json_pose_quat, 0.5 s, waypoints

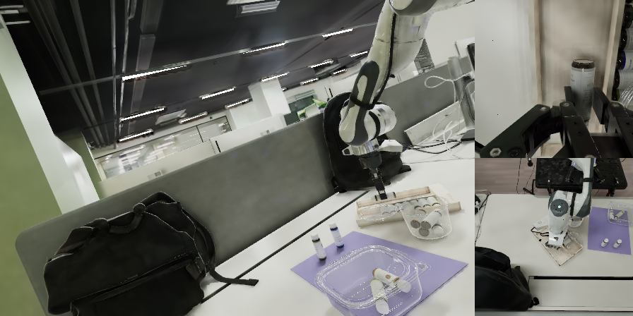R 643 -220 50, -1 -1 -100, -60 80 -1, 22. Camera 41 584 413, 89 -45 -5, -44 -82 -36
{"arm": {"position": [0.643, -0.220, 0.050], "rotation": [0.005, 0.314, -0.949, 0.006], "gripper": 0.022}}

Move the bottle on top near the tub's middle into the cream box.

{"arm": {"position": [0.654, -0.221, 0.037], "rotation": [0.001, 0.314, -0.949, 0.003], "gripper": 0.000}}
